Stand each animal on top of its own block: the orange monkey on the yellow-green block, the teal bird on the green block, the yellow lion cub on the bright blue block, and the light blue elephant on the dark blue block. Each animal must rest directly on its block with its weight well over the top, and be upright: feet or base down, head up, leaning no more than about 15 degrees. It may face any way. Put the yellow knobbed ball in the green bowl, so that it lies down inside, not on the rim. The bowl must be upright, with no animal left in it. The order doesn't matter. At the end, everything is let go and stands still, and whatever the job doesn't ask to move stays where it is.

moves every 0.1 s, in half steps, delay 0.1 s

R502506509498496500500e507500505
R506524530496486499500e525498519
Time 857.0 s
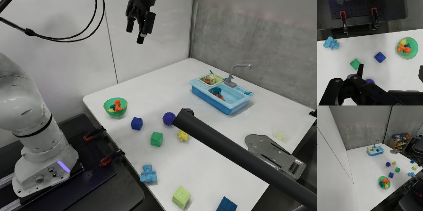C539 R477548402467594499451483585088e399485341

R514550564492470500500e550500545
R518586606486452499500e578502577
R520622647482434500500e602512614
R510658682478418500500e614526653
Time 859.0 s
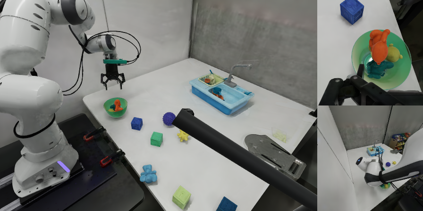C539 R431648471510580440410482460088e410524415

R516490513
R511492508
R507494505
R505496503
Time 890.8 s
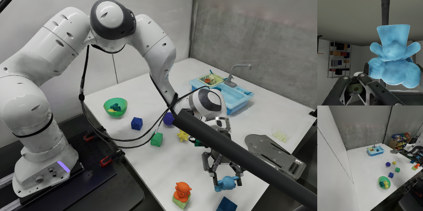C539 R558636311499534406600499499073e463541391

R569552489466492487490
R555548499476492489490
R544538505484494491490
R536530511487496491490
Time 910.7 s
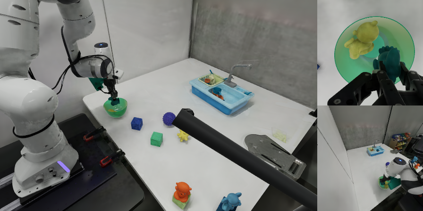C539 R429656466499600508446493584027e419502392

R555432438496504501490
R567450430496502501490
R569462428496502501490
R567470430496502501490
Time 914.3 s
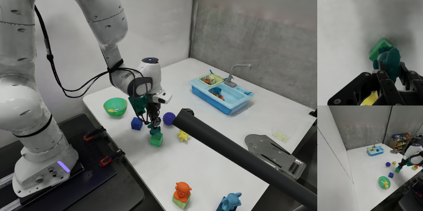C539 R494657401503600493462507592026e438498371

R525512507
R525512507
R525512507
R522512504
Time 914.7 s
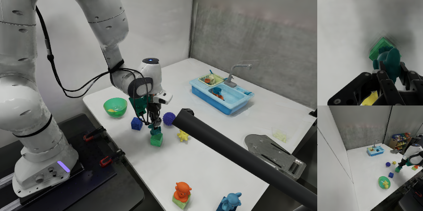C539 R496658402503600494462506592026e439499372

R514510503
R508506502
hold
hold
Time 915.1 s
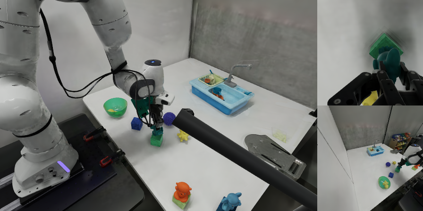C539 R498660402503600495461506592026e440500373

R498496500
R496496499
R496496499
R496496499
R496496499
R496496499
R496496499
R496496499
R494504499504500501490
R494510499508500502490
R493516496512500502490
R493520496512500502490
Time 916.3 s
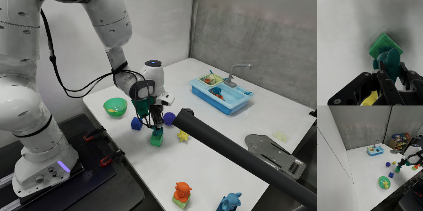C539 R498660402503600498461503592026e442501372

R493524496508500502490
R494528501
R495528505
R494524509
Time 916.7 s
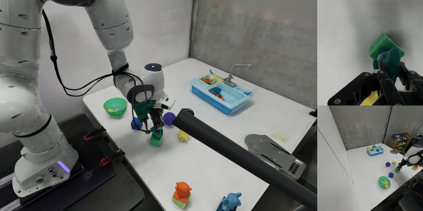C539 R497662401503600500461501592026e444501370

R496520507
R498514508
R501512506
R501512506
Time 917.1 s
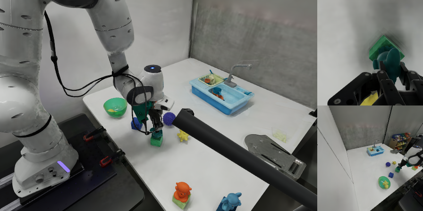C539 R497663401503600501461500592026e444502370

R501512506
R501510506
R501508504
R503506505
R504502503
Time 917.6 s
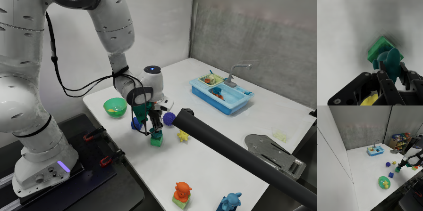C539 R497664401502600501461500592026e445503371

hold
hold
hold
hold
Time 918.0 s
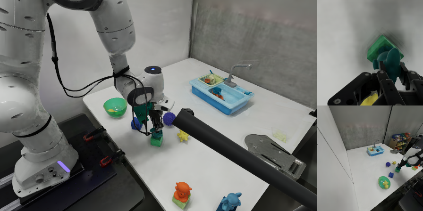C539 R497664402502600501461500592026e446503371

hold
R498498500500500500530
R498498500500500500530
R498498500500500500530
R498498500500500500522
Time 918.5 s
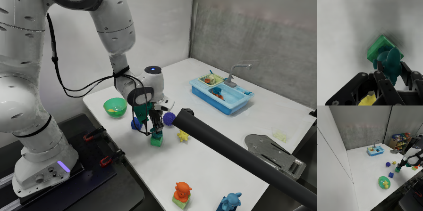C539 R497664402502600501461500592039e446503371

R498498498500500500513
R498498498
R498498498
R498498500
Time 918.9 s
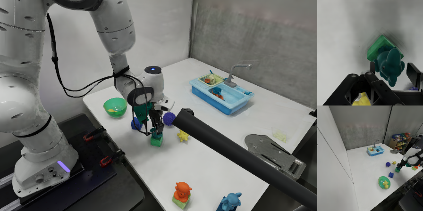C539 R497664402502600501461500592056e445503371

R498498500
R498498500
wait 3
R498470498
R498440498
R482424507500498500500
R465414513500496502500
R439432529498492500500
R421454539496490499500
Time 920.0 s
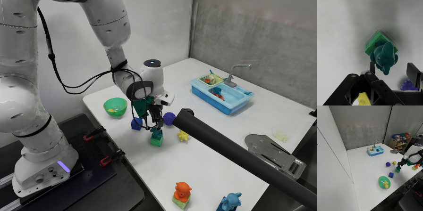C539 R496655405503600502459499591056e439498368

R412474543496490499500
R407486547494492499500
R411490545495492497500
R417490547495492495500
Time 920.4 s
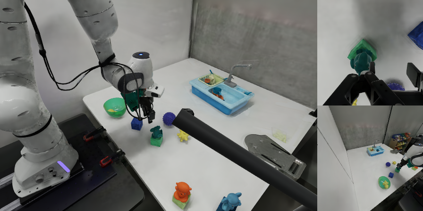C539 R484653412503600502453500588056e432495369

R421490547495492495509
R425488548497492493509
R427490549497492493507
R427490549497492493506
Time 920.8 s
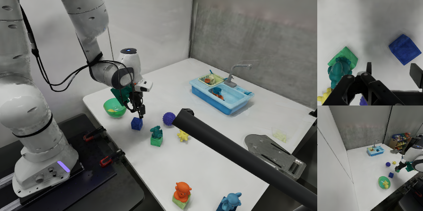C539 R470652421504600500447502584066e426494372

R427490549497494493506
R427490549497494493506
R427490549497492493500
R427490549497492493500
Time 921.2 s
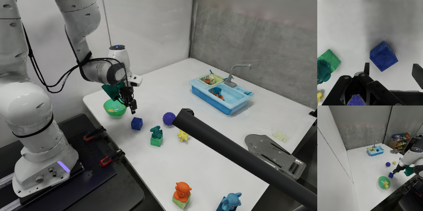C539 R460652428505600500442503581072e422493374

R427490547495492493500
R427490547495492493500
R429490549493492493500
R433490552493494493500
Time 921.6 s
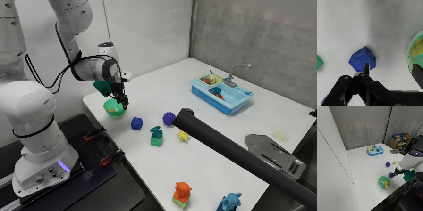C539 R446651437507600500436505577072e417493377

R432490556493494493500
R431492558493492493500
R436494554493492493500
R455498542495496493500
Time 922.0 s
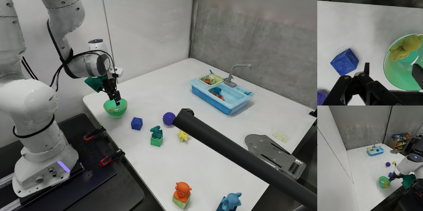C539 R435650444509600499432506573072e414493379

R464502536495498493500
R471506531495498495500
R474508529493498495500
R476508528493500495500
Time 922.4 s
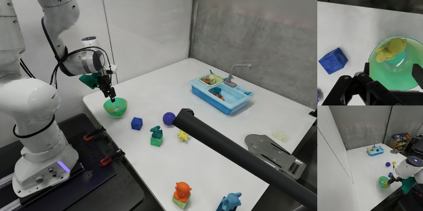C539 R428649449510600499429507570072e411493380

R480510527495500495500
R485510524495502495500
R488510520495502495500
R488510518495502495500
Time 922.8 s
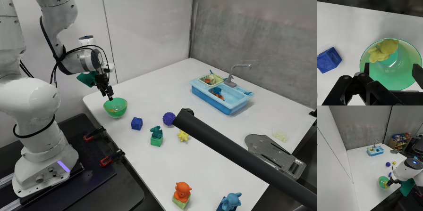C539 R425649451510600499428508569072e410494381

R488508520495502495500
R488508518495502495500
R493508515495502495500
R498510512497504495500
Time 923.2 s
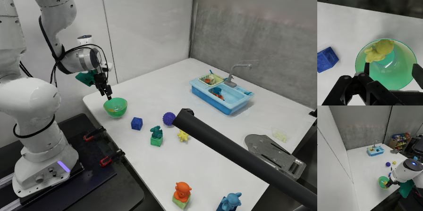C539 R422649453510599498427508568072e410494382

R502510509497504495500
R503510507497504495500
R505510507497504495500
R504510509497504495500
